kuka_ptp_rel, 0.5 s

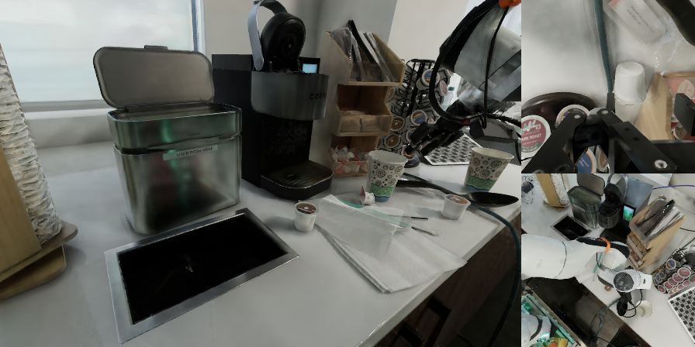R joints 2 15 -28 -127 64 161 -62, 573 -283 96, 52 -4 -85, 29 95 14, 59. Camera 275 482 315, 74 -54 -41, -57 -82 4

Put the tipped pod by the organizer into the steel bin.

PTP_REL {A1 -0.90, A2 3.05, A3 1.34, A4 2.48, A5 2.37, A6 0.04, A7 -1.26}
GRIP(60.2)
